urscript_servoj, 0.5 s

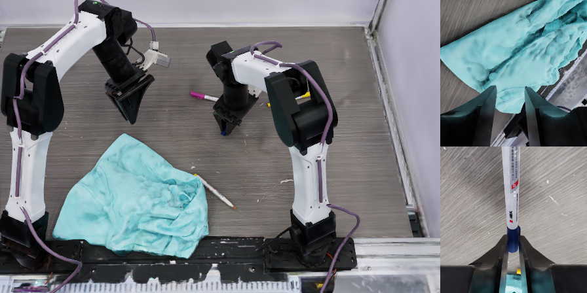R joints 26 110 78 -50 6 64, 324 -128 52, 17 -4 -98, -61 -79 -8, 13. L joints -23 125 114 -88 29 30, 301 101 139, -32 -40 -86, -69 -52 50, 33. Camera -422 -101 1070, 56 -1 -83, -1 -100 0
servoj([0.4572, 1.9190, 1.3550, -0.8672, 0.1101, 1.1198]) # right
rq_move(218) # right
servoj([-0.4071, 2.1802, 1.9966, -1.5426, 0.5069, 0.5237]) # left
rq_move(159) # left

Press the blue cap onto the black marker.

servoj([0.4913, 1.9544, 1.3532, -0.8971, 0.0046, 1.1136]) # right
rq_move(255) # right
servoj([-0.4078, 2.1943, 2.0019, -1.5515, 0.5055, 0.5271]) # left
rq_move(161) # left
